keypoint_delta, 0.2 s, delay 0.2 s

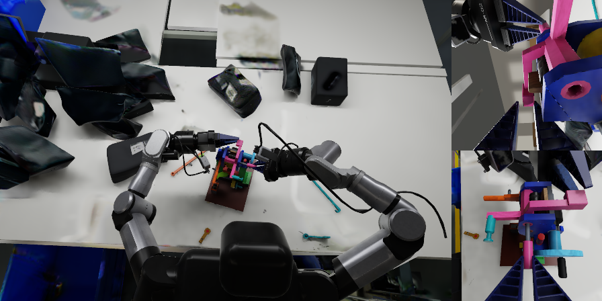R 126 991 341, -67 72 19, 28 1 96, 13. L 58 967 435, 100 -3 -1, 3 100 6, 23. Camera 1298, 2 93 38, 100 -2 0

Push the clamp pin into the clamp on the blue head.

R495500501504500513497500487 L500500500500496500500505500
